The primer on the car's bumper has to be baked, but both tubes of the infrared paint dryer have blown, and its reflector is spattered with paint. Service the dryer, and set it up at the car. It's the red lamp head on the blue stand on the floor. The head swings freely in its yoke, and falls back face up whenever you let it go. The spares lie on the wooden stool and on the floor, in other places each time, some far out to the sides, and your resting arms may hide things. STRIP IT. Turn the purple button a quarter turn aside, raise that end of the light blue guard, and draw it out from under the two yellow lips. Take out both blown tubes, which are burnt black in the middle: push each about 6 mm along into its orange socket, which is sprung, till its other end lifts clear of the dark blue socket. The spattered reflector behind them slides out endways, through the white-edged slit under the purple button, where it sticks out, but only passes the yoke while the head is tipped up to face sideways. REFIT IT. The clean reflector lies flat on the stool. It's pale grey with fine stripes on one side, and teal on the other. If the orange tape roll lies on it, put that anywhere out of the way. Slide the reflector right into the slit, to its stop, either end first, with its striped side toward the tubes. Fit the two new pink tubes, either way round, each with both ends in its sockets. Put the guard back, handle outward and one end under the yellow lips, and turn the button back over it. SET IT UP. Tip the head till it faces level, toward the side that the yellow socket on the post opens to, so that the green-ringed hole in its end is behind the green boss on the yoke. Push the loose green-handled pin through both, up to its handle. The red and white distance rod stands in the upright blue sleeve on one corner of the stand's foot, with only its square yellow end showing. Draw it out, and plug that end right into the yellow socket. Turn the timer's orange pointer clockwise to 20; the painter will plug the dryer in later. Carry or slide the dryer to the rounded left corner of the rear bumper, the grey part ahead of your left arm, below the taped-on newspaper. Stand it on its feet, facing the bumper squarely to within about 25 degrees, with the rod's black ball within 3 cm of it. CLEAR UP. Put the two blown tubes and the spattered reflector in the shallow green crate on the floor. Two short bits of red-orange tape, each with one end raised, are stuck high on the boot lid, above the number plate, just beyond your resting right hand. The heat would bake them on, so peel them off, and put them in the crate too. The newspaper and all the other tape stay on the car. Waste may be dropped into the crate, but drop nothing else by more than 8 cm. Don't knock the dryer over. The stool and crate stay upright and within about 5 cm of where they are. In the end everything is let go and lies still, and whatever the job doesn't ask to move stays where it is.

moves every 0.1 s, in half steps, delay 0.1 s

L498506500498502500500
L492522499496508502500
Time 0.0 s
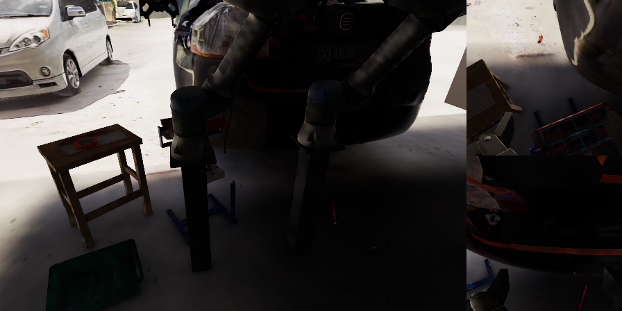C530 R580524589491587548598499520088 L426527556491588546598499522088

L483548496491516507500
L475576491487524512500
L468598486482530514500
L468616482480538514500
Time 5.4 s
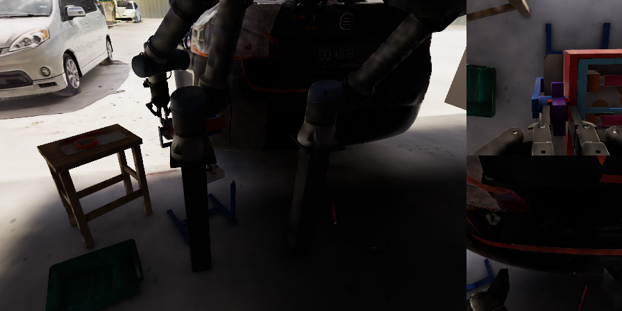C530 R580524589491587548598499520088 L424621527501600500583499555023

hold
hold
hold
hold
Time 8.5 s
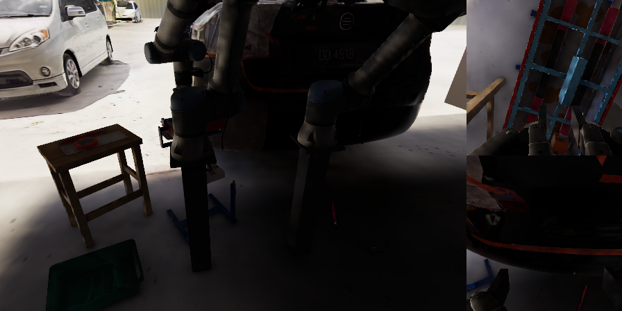C530 R580524589491587548598499520088 L449613545501600500572499431026

L538500516502548500500
L523500509500528500500
L513500505500512500500
hold
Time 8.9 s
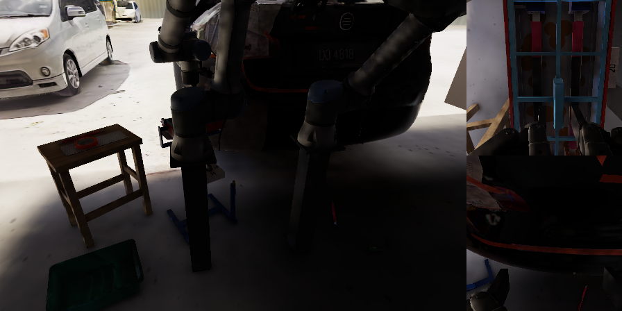C530 R580524589491587548598499520088 L454613547501600500556500417026

hold
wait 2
L500512498
L500524498
L500534498
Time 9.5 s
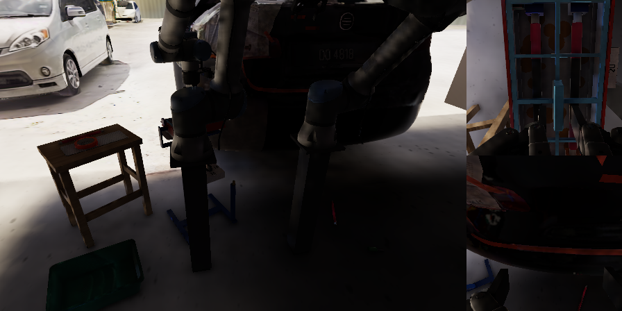C530 R580524589491587548598499520088 L455615547500600500555500417026

L500534500
L502534498
L502532498
L502520498500500498474
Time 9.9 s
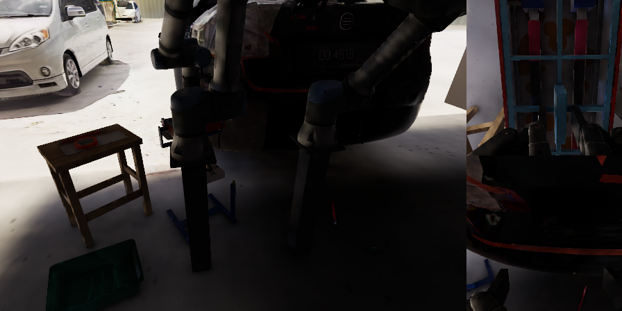C530 R580524589491587548598499520088 L455620547500600500555500417026

L500510500500500498474
L500502500500500498474
L502502500500500500488
L502498498500500500488
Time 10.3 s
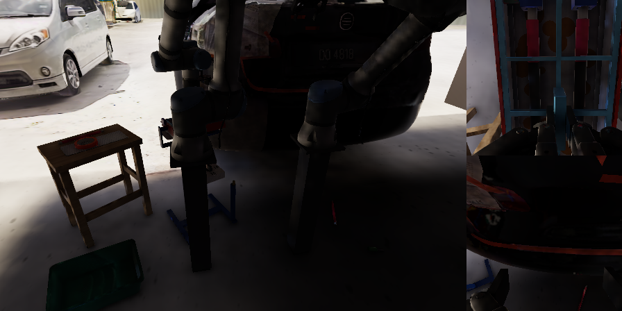C530 R580524589491587548598499520088 L455622546501600500555499417012

L500498500500500500488
hold
hold
hold
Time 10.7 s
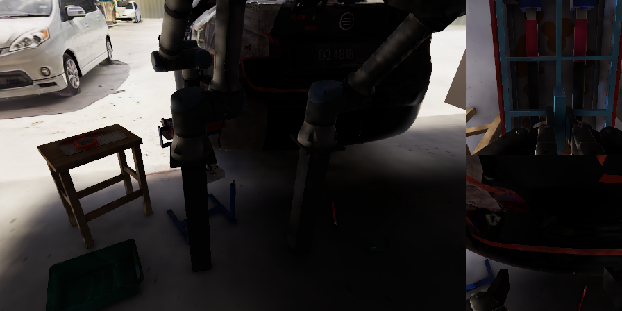C530 R580524589491587548598499520088 L455621546501600500555499417012

hold
L500496500498500504490
L500492500495500507490
L502488500493500509490
L502488500493500509490
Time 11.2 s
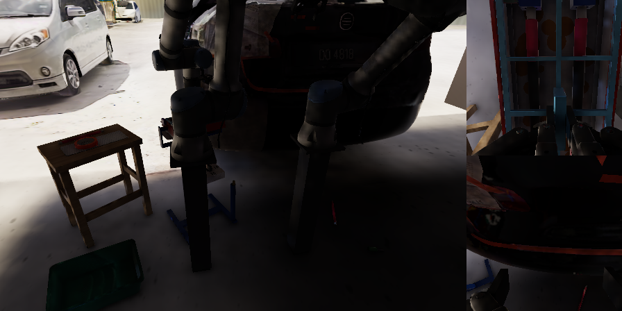C530 R580524589491587548598499520088 L455621546499600498555499417012

L498492498497500506490
L491496495
L487500491
L487500489
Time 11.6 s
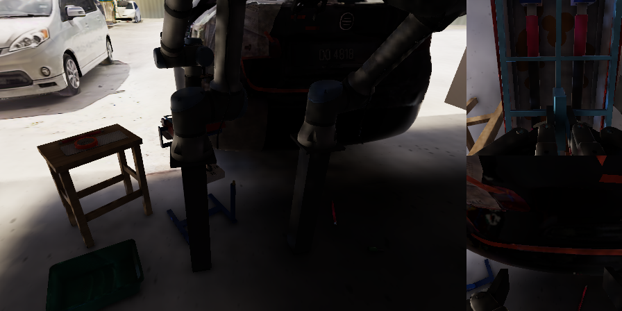C530 R580524589491587548598499520088 L454619546495600496555499417012

L493488493
L498476496
L500466500
L500466500
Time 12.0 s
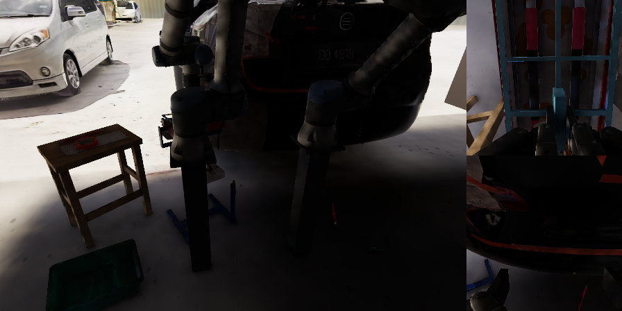C530 R580524589491587548598499520088 L453616545495600496555499417012

L500466500
L500466500
L500474502
L498486502
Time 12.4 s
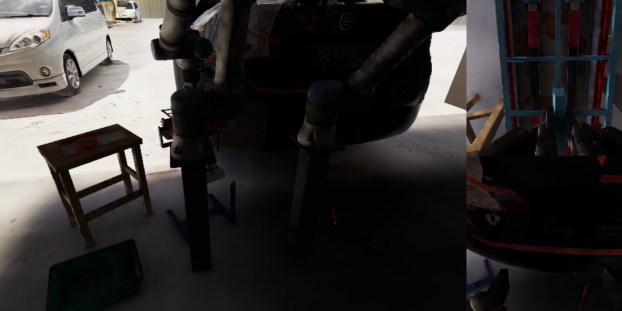C530 R580524589491587548598499520088 L453610545495600496555499417012

hold
hold
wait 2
L477496511500490500490
L416492538498466500490
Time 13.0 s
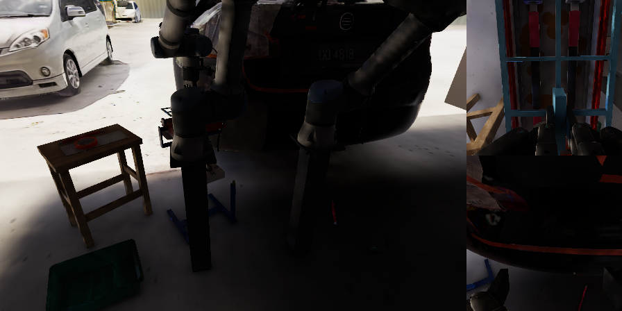C530 R580524589491587548598499520088 L452610545495600496556499417012

L336494563496436500490
L278502568496418498490
L274512547496418498490
L331514522498440498490
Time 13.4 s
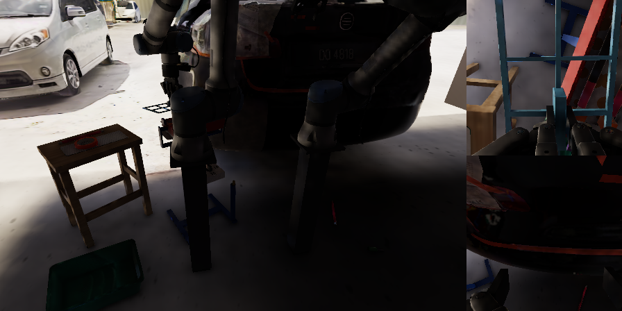C530 R580524589491587548598499520088 L418609556498600492586498449012

L418510506498470500490
L480504500500494500490
hold
hold
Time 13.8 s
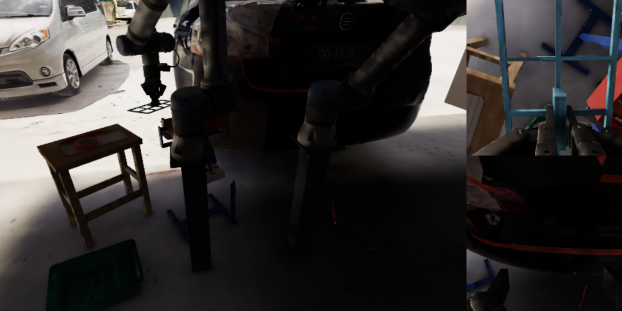C530 R580524589491587548598499520088 L408610557499600492592498460012

hold
L479510507500490500490
L420538519504468502490
L340576531508440501490
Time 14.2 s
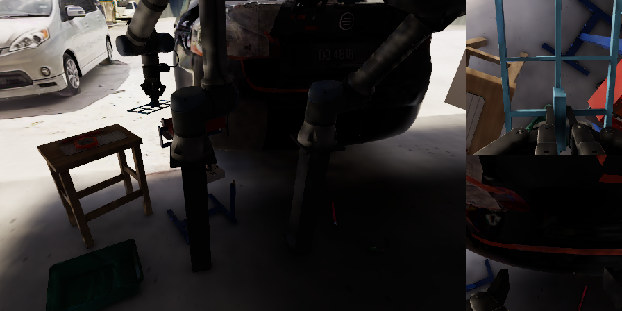C530 R580524589491587548598499520088 L404612558499600492594498466012

L281616526510418503490
L265640507510412501490
L295640486508420501490
L361604480506446501490
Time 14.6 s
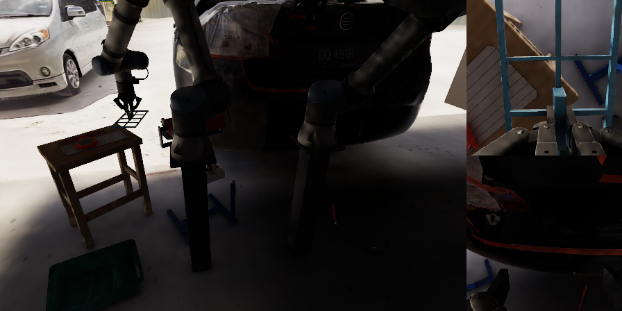C530 R580524589491587548598499520088 L369631561500600498599500510012

L436552487504474502490
L483514496502494500490
hold
hold
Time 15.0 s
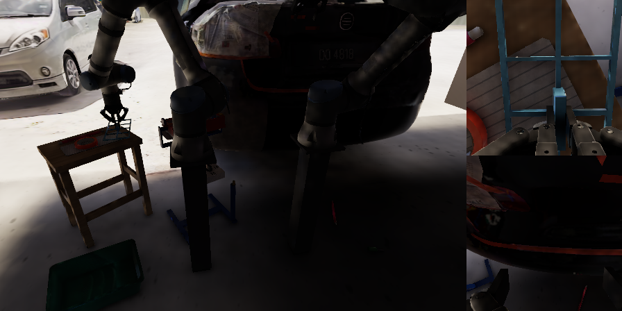C530 R580524589491587548598499520088 L357641559500600500596500527012

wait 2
L498508500
L498518498
L496526496
L497528494
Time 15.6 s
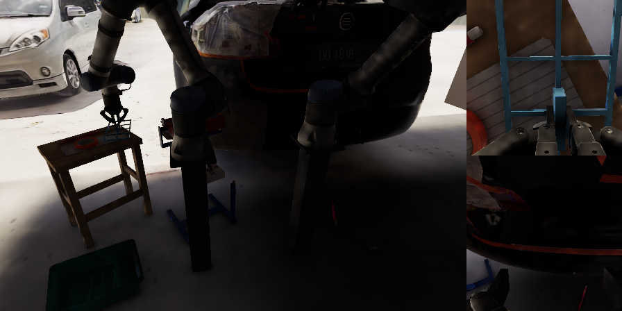C530 R580524589491587548598499520088 L356643559500600500596500527012

L500530496
L500530496
L500530496
L499528494
